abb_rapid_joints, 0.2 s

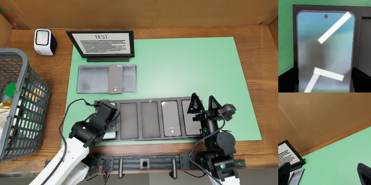R joints 10 1 0 -1 8 28, 246 -230 193, 100 4 0, 3 -88 -48, 95. L joints -30 57 32 -48 -11 -33, 185 174 76, 35 2 -94, 3 -100 0, 76. Camera 66 32 791, 33 -1 -94, -3 -100 0
T_ROB_R: MoveAbsJ [10.2,0.8,-0.1,-1.2,8.2,28.5], vmax, fine, tool0;
T_ROB_R: g_MoveTo 95.2;
T_ROB_L: MoveAbsJ [-30.2,57.4,32.0,-47.8,-10.8,-32.5], vmax, fine, tool0;
T_ROB_L: g_MoveTo 75.5;

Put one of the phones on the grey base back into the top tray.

T_ROB_L: MoveAbsJ [-30.0,57.6,30.8,-46.1,-10.6,-32.2], vmax, fine, tool0;
T_ROB_L: g_MoveTo 64.3;
